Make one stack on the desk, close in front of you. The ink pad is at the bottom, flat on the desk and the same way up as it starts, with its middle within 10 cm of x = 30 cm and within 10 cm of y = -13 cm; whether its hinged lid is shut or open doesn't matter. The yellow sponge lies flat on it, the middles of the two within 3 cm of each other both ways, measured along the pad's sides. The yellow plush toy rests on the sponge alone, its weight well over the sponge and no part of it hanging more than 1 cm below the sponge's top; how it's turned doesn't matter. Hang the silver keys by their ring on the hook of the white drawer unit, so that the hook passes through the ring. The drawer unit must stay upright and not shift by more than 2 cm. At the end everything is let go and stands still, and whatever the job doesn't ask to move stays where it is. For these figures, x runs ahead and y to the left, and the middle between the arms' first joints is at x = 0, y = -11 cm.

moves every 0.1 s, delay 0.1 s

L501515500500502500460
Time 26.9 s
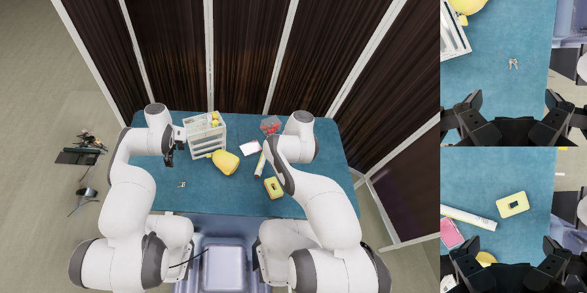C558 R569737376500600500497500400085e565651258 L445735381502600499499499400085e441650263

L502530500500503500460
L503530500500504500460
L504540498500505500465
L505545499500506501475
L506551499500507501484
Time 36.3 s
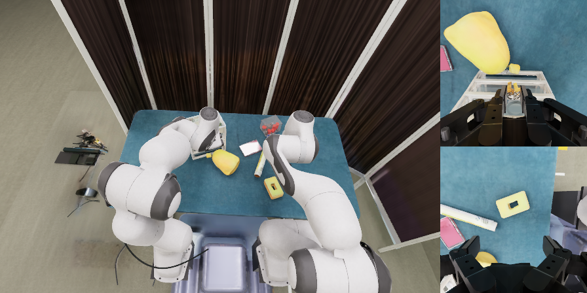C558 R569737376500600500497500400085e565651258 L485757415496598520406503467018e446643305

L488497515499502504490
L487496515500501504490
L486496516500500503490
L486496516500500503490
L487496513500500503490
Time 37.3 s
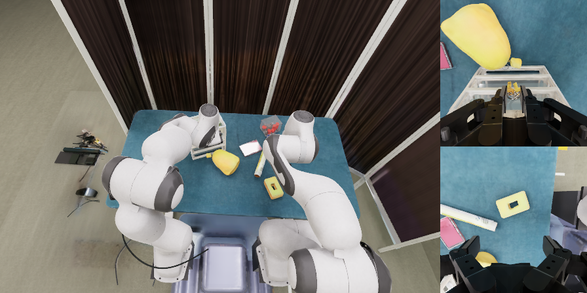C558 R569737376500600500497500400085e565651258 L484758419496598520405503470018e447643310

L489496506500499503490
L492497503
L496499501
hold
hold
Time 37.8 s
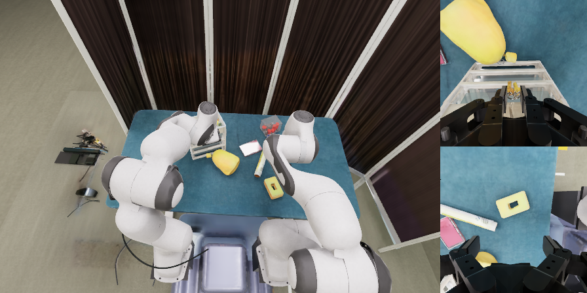C558 R569737376500600500497500400085e565651258 L481757421494598520405500470018e447643310

L502500499
L502500499
L502500499
L502500499
L502500499
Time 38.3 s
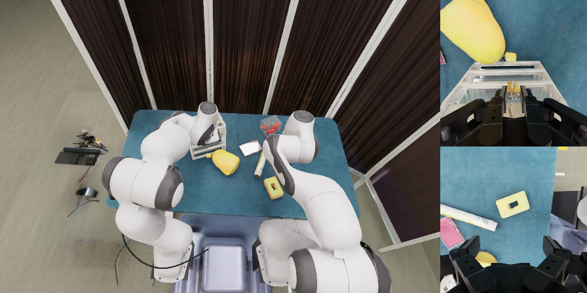C558 R569737376500600500497500400085e565651258 L481757421493598520405500469018e447644310

L502500499
L502500499
L502500499
hold
hold
hold
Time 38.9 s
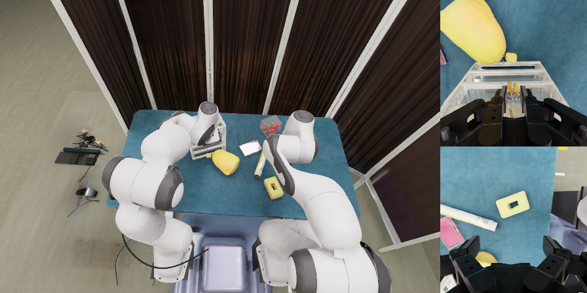C558 R569737376500600500497500400085e565651258 L482757421493598520405500469018e447644311

hold
L500500501
L500501502
L499502505
L499503507
L498503509
L498503510
L496503510
L495502511
L494502511
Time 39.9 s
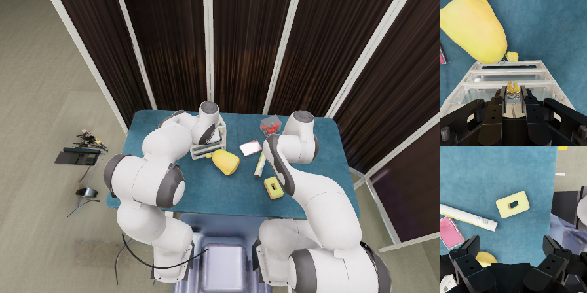C558 R569737376500600500497500400085e565651258 L482758423493598520405500469018e448644312

L494503511
L495503511
L495504511
L495504511
L495504510
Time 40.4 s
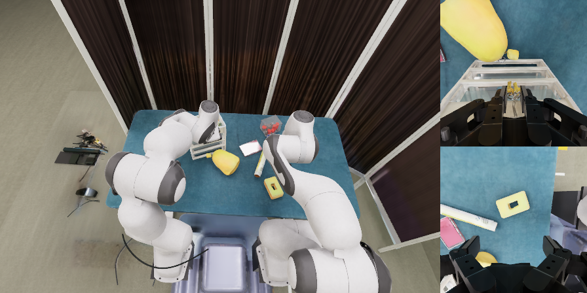C558 R569737376500600500497500400085e565651258 L482759424493598519405499469018e448644314

L495503509
L495502508
L495501507
L495500507
L496500506
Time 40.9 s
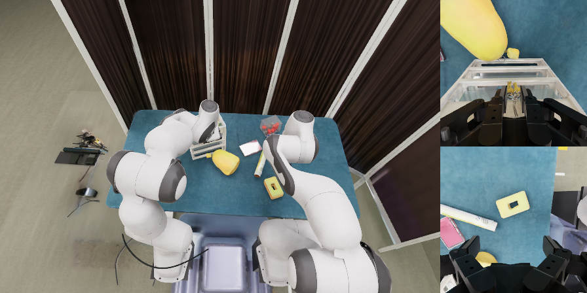C558 R569737376500600500497500400085e565651258 L482759425493598519405499468018e448645316

L497500505
L498500505
L498500504
L499500503
hold
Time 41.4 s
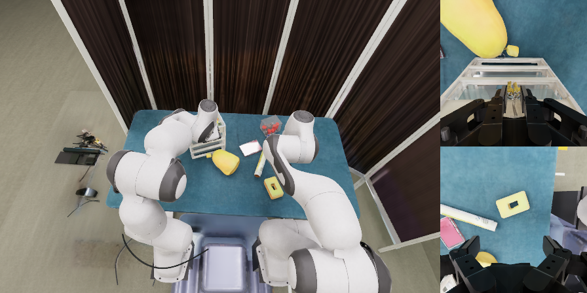C558 R569737376500600500497500400085e565651258 L481759427493598520405500468018e448645316

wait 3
L500499499
L499498498
L499498497
L498497496
L498497496
L498497496
L498497496
L498497496
L498497496
L498497496
L499497495
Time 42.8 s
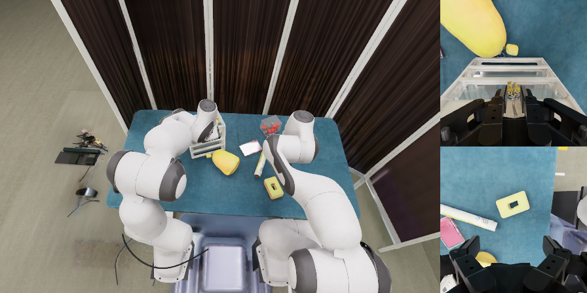C558 R569737376500600500497500400085e565651258 L480759427493598520405500469018e448645316

L499498495
L500499495
L500501494
L501501495
L501502496
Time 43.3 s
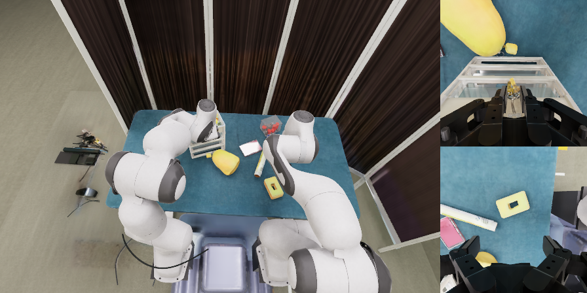C558 R569737376500600500497500400085e565651258 L480758427493598521405500469018e448644315

L502502497
L502502498
L502501499
L502500500
L502500500
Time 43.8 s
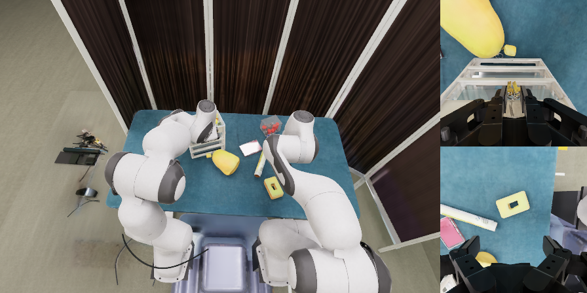C558 R569737376500600500497500400085e565651258 L480759426493598520405500469018e448644315

L503500500
L503500500
L502500500
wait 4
L500500502
L500500502
L499500503
L499500503
L498501504
L498501504
L498501504
L498501504
L498501504
L498502504
L498502504
L498502503
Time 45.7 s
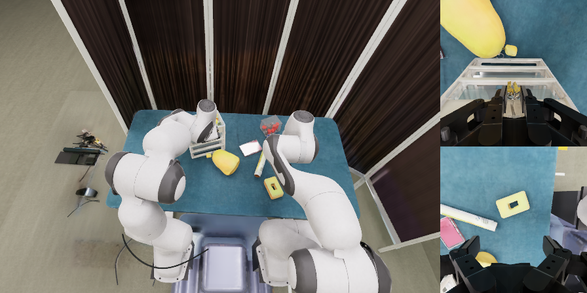C558 R569737376500600500497500400085e565651258 L480758426494598520405500469018e448644315

L498502502
L499501501
hold
hold
hold
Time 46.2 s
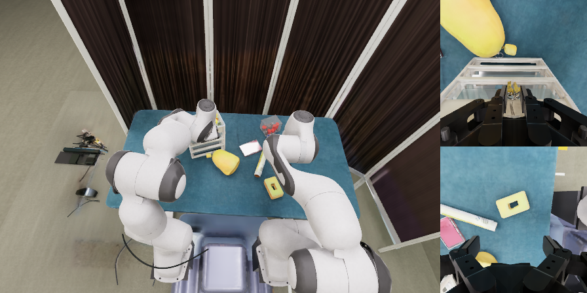C558 R569737376500600500497500400085e565651258 L479759427493598520405500469018e448645316

hold
L499500501
hold
L499500502
L499500502
L498500503
L498501503
L498501503
L499501502
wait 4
L499502502
L499502502
L499503502
L499503502
L500503502
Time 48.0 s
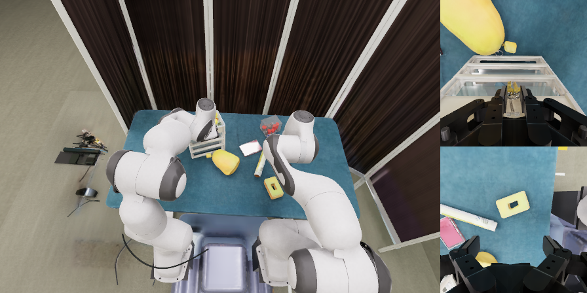C558 R569737376500600500497500400085e565651258 L479759428493598520405500469018e448645317

L500502502
L501501502
hold
hold
hold
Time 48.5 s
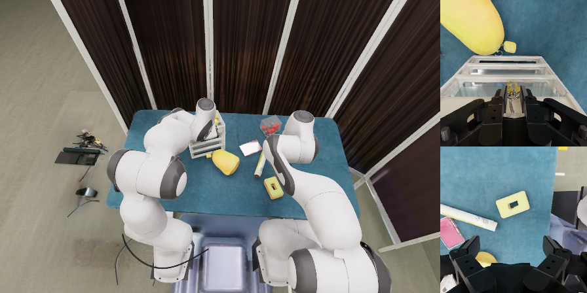C558 R569737376500600500497500400085e565651258 L479760429493598519405500469018e448645318

hold
L501500500500501500524
L501500500500501500524
L501500500500500500524
L501500500500500500516
L501500500500500500507
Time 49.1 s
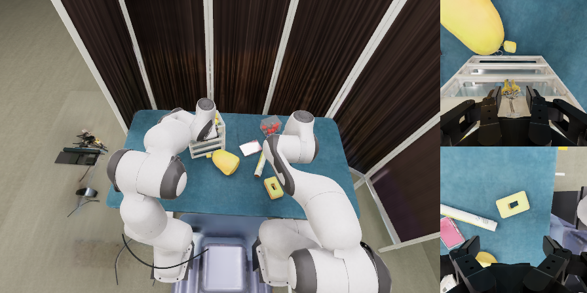C558 R569737376500600500497500400085e565651258 L479760429493598519405500469039e448645318

hold
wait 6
L503494493
L505488486
L507481479
L508476472
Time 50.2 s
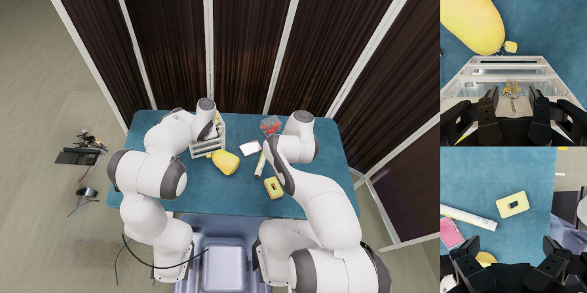C558 R569737376500600500497500400085e565651258 L480759429494598520405500470042e448645317

L505480473
L501486476
L498492481
L497497484
L497499486
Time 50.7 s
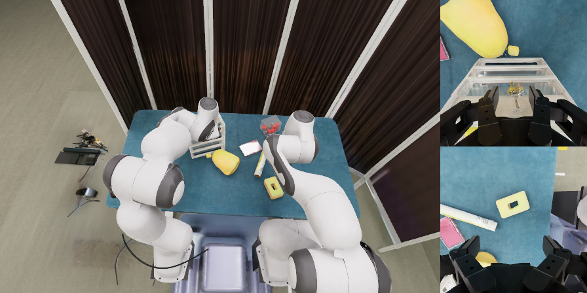C558 R569737376500600500497500400085e565651258 L482754425494598521404500471042e447644312

L497499486
L498498488
L499497492
L500497495
L501498498
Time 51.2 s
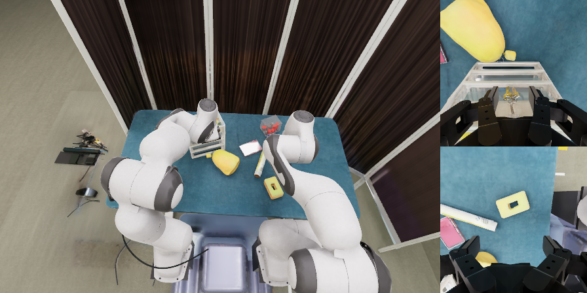C558 R569737376500600500497500400085e565651258 L481754422493598519405500470042e447643309

hold
L500501502
L500502502
L500502502
L500502502
L500502502
L500502502
L500502502
L500501502
L500501502
L500500503
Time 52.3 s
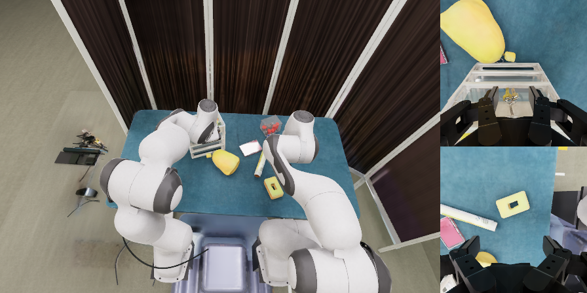C558 R569737376500600500497500400085e565651258 L481754421493598519405500469042e446643308

L500500503
L500499503
L500499503
L500499503
L500499503
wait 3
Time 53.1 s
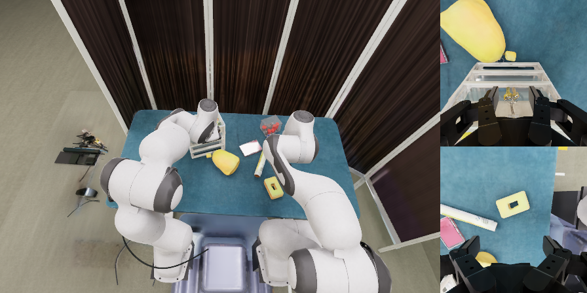C558 R569737376500600500497500400085e565651258 L481753422493598519405500469042e447643309

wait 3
R501512500500507500500
R502524500500515500500
R503536500500522500500
R504544500500525500500
R504548501500527500500
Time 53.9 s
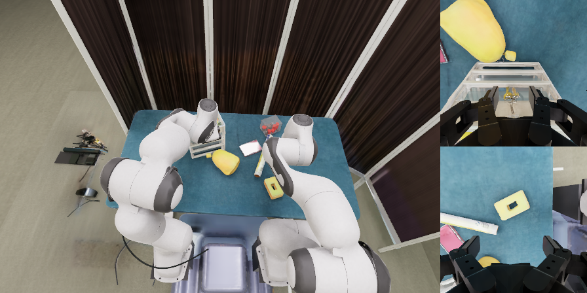C558 R569742375500600500483500401085e564651259 L481754422493598519405500469042e447643309

R504548501500528500500
R504548502500528500500
R504547502500528500500
R504547502500528500500
R505547502499528500500
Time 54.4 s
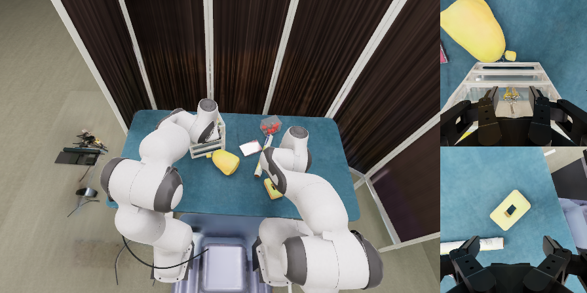C558 R571759375500600501452501412085e561648265 L481754422493598519405500469042e447643309

R505547502499528501500
R504548502499528501500
R504548502499529501500
R504548502499528500500
R503536503499520500500
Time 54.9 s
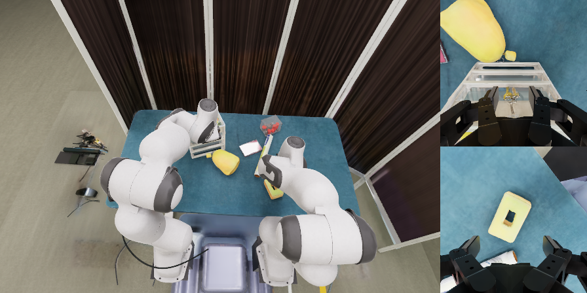C558 R572774374500600501425501434085e560645277 L481754422493598519405500469042e447643309

R502534503499519501500
R501531504500518501500
R502530503500517501500
R501524502500513500500
R501522502499512501500
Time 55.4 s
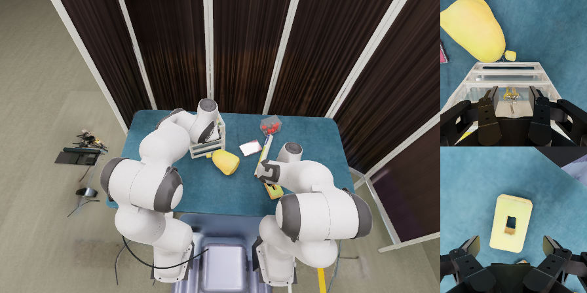C558 R573785374501600500412501452085e561643290 L481754422493598519405500469042e447643309

R501519502500511500500
R501518502500510500500
R501517502500509500500
R501516502500508501500
R501516502500508500500
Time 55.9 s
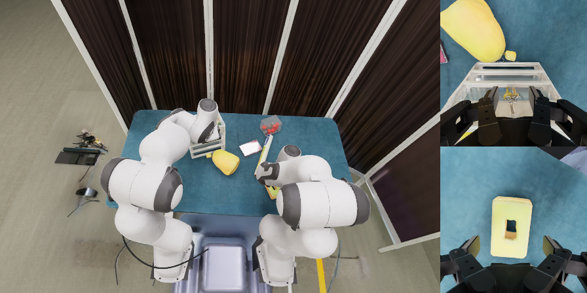C558 R574790374500600500408500462085e562643297 L481754422493598519405500469042e447643309

R501516502500508500500
R500513502500506500500
R500510502500504500500
R501507502
R501506502
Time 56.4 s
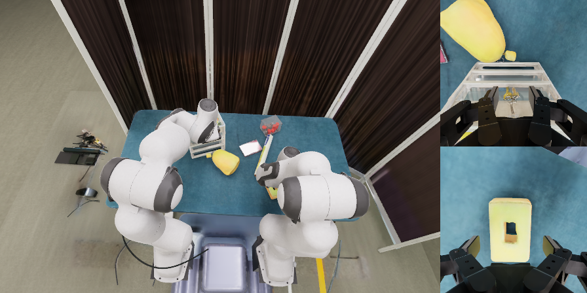C558 R573793374500600500405500468085e563643301 L481754422493598519405500469042e447643309

R501505502
R501505502
R501505502
R501504501
R500502501
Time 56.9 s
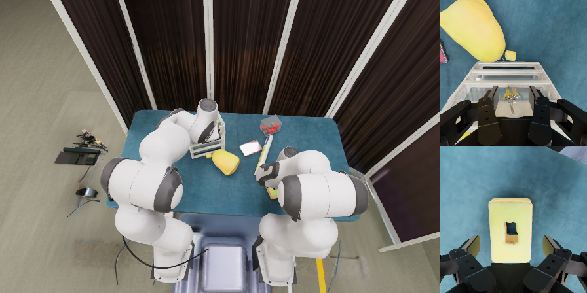C558 R574794374500600500405500469085e564643303 L481754422493598519405500469042e447643309

hold
R500499502
R500498502
R500498502
hold
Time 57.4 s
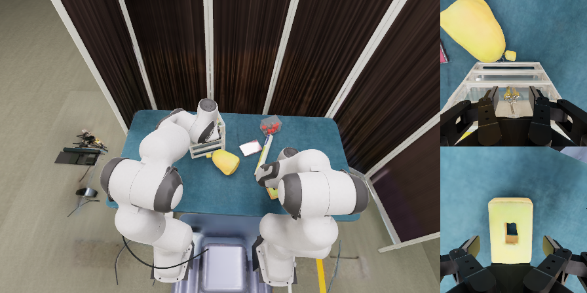C558 R574794374500600500405500469085e564643304 L481754422493598519405500469042e447643309

hold
hold
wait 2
R500506499
R500512499
R500519499
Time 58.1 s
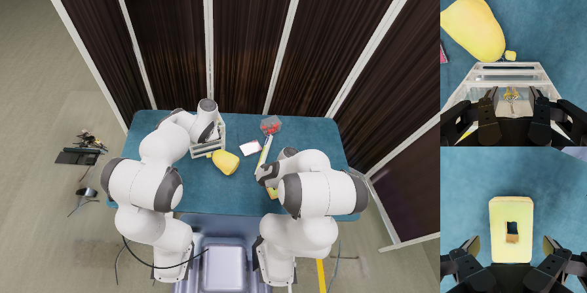C558 R574795375501600500405501469085e564643305 L481754422493598519405500469042e447643309

R500524500500499501500
R500523500
R499522501
R499518502
R499515503
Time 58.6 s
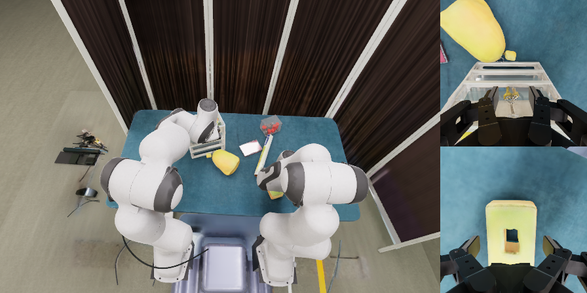C558 R574801374500600499405500468085e568644312 L481754422493598519405500469042e447643309

R499514503
R500510503
R501510503
R502510503
R502510503
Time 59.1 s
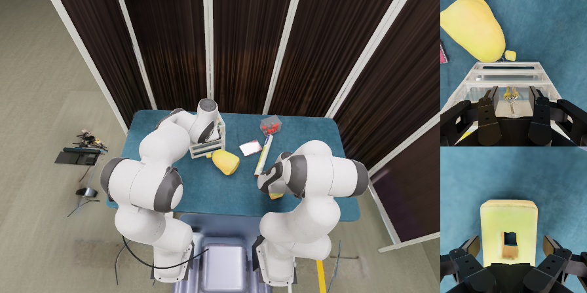C558 R574805374500600499405500468085e571646318 L481754422493598519405500469042e447643309

R501508502
R499506502
R498503502501500500460
R498502503501500500460
R498501503501500500460
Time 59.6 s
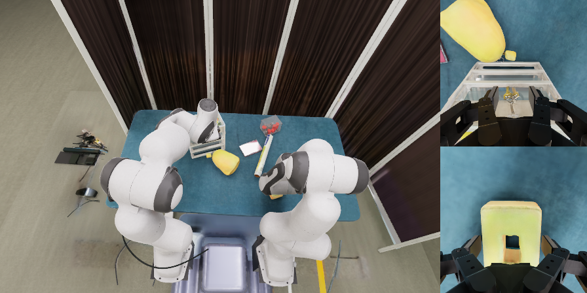C558 R574807374500600499405500468077e572647321 L481754422493598519405500469042e447643309

R498501502501500500460
R498501502501500500460
R498501501500500500460
R499501500500500500460
R500501500500500500460
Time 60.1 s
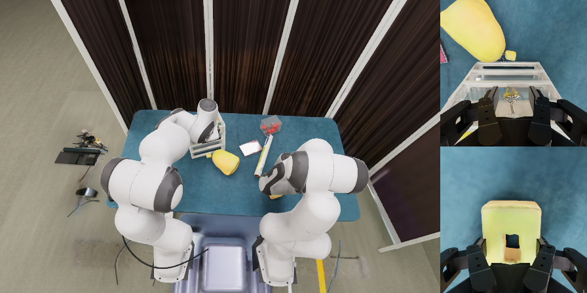C558 R574807375500600500405500468058e572647321 L481753422493598519405500469042e447643309

hold
hold
hold
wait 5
R500488500
R500477500
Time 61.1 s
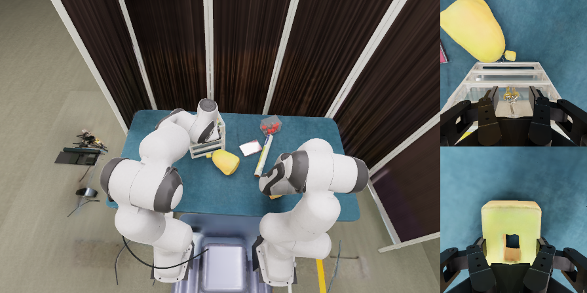C558 R574807375500600500405500469058e572647321 L481754422493598519405500469042e447643309

R499464503500492500490
R499454505500484499490
R497451513500477499490
R492452519500474499490
R486459526500472499490
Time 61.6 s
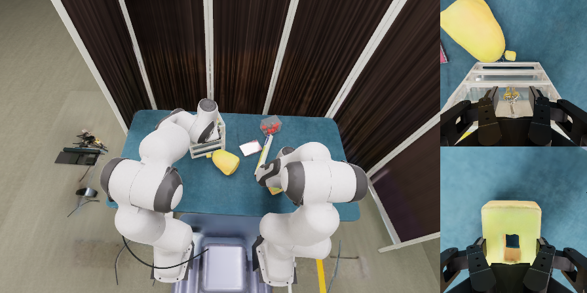C558 R573797379500600500410500456058e567644312 L481754422493598519405500469042e447643309

R482467529499472500490
R480475532498472500490
R480481534498471500490
R480487536498471500490
R480492537497471501490
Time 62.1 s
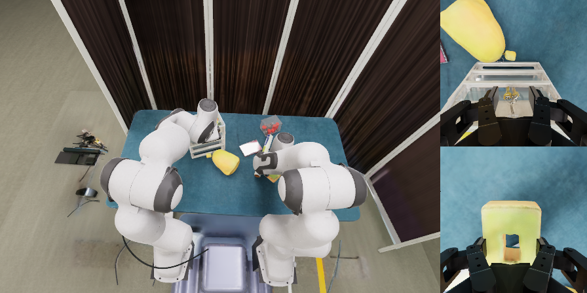C558 R568787392501600503430503429058e565644309 L481754422493598519405500469042e447643309

R479496538496471501490
R479498540496470501490
R478499541496470500490
R477500542497470500490
R477502542497470500490
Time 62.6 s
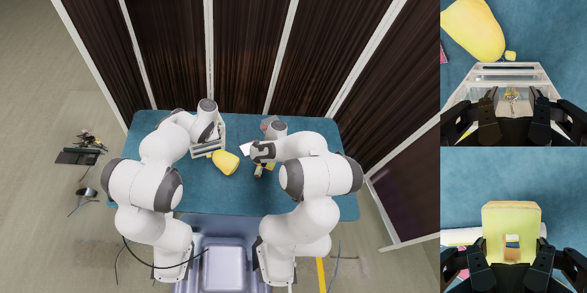C558 R562785408501600503459503409058e567646319 L481754422493598519405500469042e447643309

R477503542497470500490
R478504542496471500490
R478505542496471500490
R477507543497470501490
R477508542497470501490
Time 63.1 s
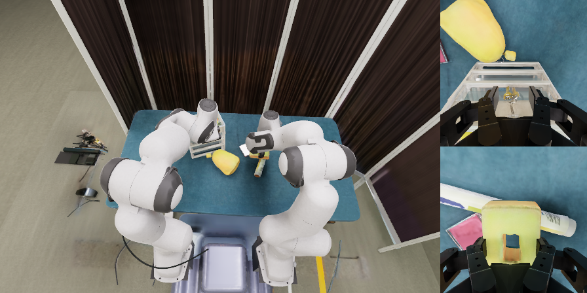C558 R556787423501600502493502400058e570652332 L481754422493598519405500469042e447643309

R482505530497478501490
R484506527497480500490
R486505524497481500490
R486504523498482500490
R487501518498486500490
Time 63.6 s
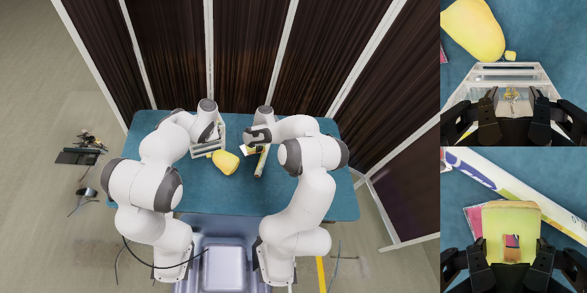C558 R552792435500600502519502402058e571658343 L481754422493598519405500469042e447643309

R489502514498487500490
R491502510498488500490
R492501508498489500490
R492500507498490500490
R492499507498490500490
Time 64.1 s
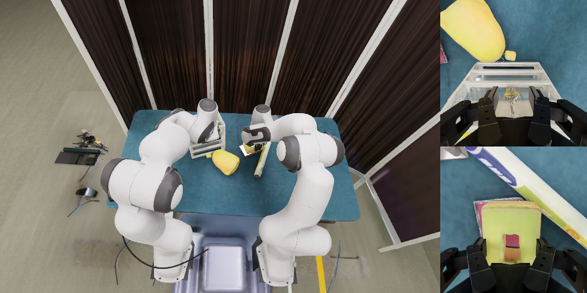C558 R550797439500600501531501405058e572663348 L481754422493598519405500469042e447643309

R492498507499490500490
R492498507499491500490
R493496506499492500490
R493494505499494500490
R494492504499496500490
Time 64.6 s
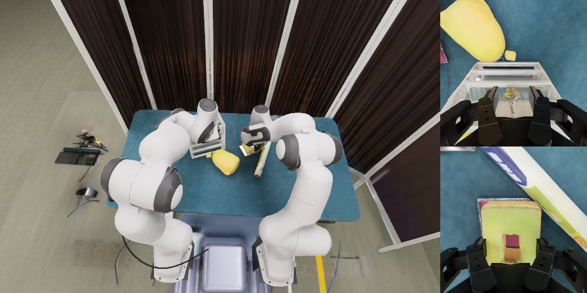C558 R549800441500600501538500408058e572665351 L481754422493598519405500469042e447643309

R494490503499496500490
R494489503499497500490
R495489502499497500490
R496490501
R497493500
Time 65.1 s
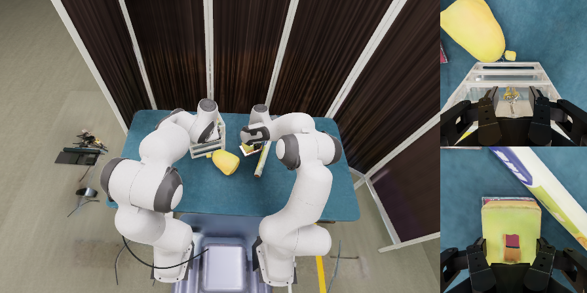C558 R548799442500600501540500408058e572666351 L481754422493598519405500469042e447643309

R499495498
R501497497
R501498497
R501498498
R501498498
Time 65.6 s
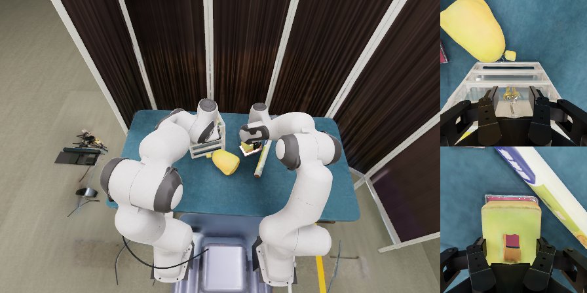C558 R547798442501600500542500409058e572665351 L481754422493598519405500469042e447643309

R501498498
R501498498
R501499498
R501500497
R501501497
R500501498
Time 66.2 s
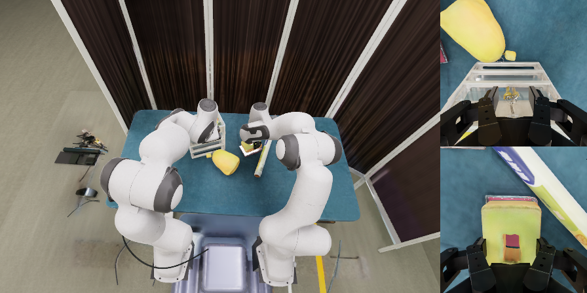C558 R548797442500600500541500409058e572665351 L481754422493598519405500469042e447643309

hold
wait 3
R499503500
R499506500
R499509501
R499511502
